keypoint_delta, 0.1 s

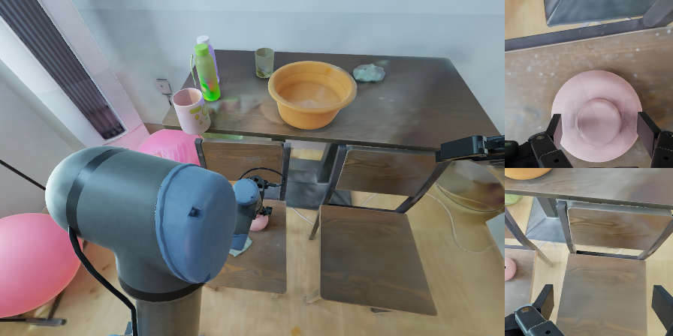R 372 334 255, 2 87 49, 100 0 -5, 87. L -24 836 389, 6 97 25, 97 0 -25, 70. Camera 914, -3 81 59, 100 4 0

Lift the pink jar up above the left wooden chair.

L500476500503500499495500502
